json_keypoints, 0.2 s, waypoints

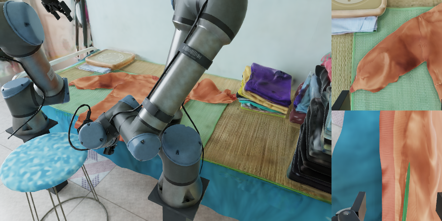R 80 -64 60, 68 37 -63, 64 10 76, 72. L 376 446 423, 49 -1 -87, -2 -100 0, 88. Camera -453 -572 638, 75 39 -54, 46 -89 0
{"right": {"points": [-1.9, -108.0, 135.5, 50.4, -68.8, 24.9, 109.9, -59.5, 94.7]}, "left": {"points": [317.1, 447.2, 527.0, 374.9, 392.7, 422.3, 377.2, 500.3, 422.8]}}

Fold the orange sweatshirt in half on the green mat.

{"right": {"points": [2.6, -106.8, 117.8, 59.8, -67.1, 10.1, 115.3, -58.2, 80.7]}}
